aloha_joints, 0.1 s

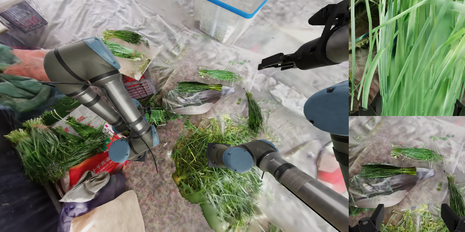R joints -72 -55 -112 -78 84 14, 376 -350 616, 47 2 -88, 4 -100 0, 88. L joints -60 -137 -155 23 91 108, 300 327 30, 1 1 -100, -98 -21 -1, 87. Camera 51 9 946, 28 4 -96, 7 -100 -2
[-1.040, -2.392, -2.699, 0.408, 1.588, 1.892, 0.99, -1.257, -0.954, -1.948, -1.361, 1.460, 0.247, 1.00]

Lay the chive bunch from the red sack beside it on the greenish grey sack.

[-1.045, -2.405, -2.695, 0.416, 1.589, 1.887, 1.00, -1.257, -0.954, -1.948, -1.361, 1.460, 0.247, 1.00]
